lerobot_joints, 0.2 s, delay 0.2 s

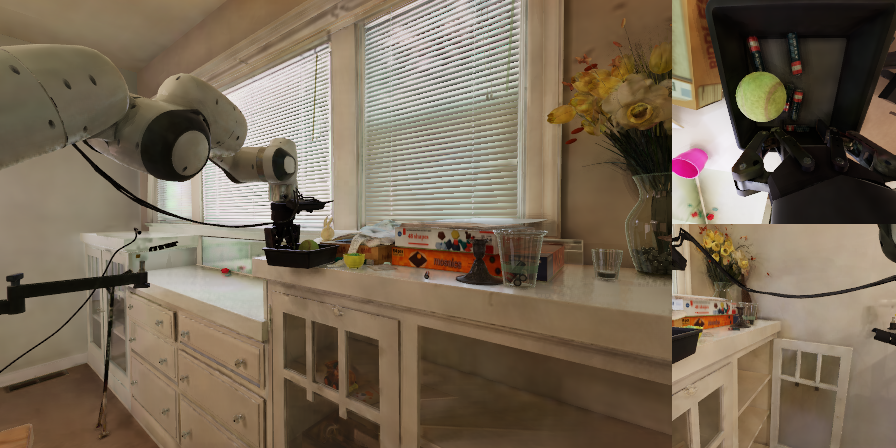R joints 21 58 24 -44 -20 104 -74, 679 425 17, 2 6 -100, -93 -38 -4, 62. Camera 199 -448 152, 62 79 -4, 79 -62 -1
{"j1.pos": 21.0, "j2.pos": 58.4, "j3.pos": 23.7, "j4.pos": -44.4, "j5.pos": -19.6, "j6.pos": 103.5, "j7.pos": -73.6, "grip.pos": 70}

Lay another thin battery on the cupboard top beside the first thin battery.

{"j1.pos": 21.3, "j2.pos": 58.7, "j3.pos": 23.7, "j4.pos": -43.8, "j5.pos": -19.6, "j6.pos": 103.5, "j7.pos": -73.6, "grip.pos": 66}
